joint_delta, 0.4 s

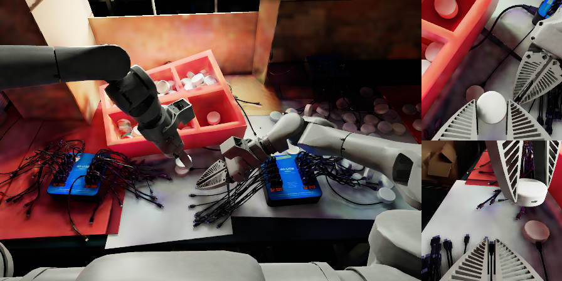R joints -26 -53 -88 -88 39 3 53, 433 4 40, -13 79 -61, 99 15 -1, 8. L joints -18 44 110 -111 -123 57 29, 471 55 125, 18 -20 -96, -76 -65 -1, 47. Camera -34 -32 801, 65 0 -76, -2 -100 -2

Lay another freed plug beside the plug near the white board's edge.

R503476493472480511512492 L482482479521387455607489
